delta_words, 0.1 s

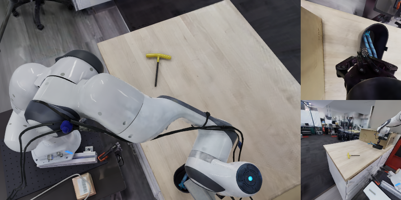R 203 921 118, -9 99 10, -55 -13 82, 4. Camera 1014, 0 90 44, 100 0 0

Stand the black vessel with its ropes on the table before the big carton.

R right 1 down 22 near 26 tipaway 1 cw 7 tipright 1 close 4
